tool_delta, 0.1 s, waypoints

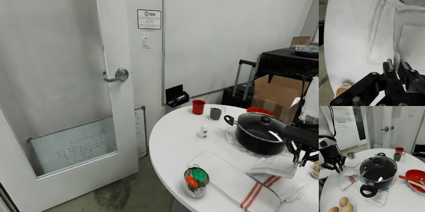R 526 468 446, 7 100 -3, -66 7 75, 9. Camera 587, 0 46 89, 100 -1 0

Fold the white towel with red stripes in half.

R505480540497501498491
